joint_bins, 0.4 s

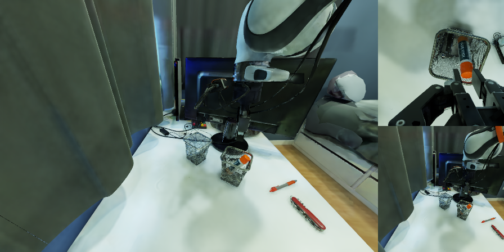R joints 36 47 -23 -76 23 111 144, 662 253 190, -14 2 -99, 71 -69 -11, 22. Camera 423 550 402, 80 -37 -47, -40 -92 3

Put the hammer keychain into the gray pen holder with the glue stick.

done
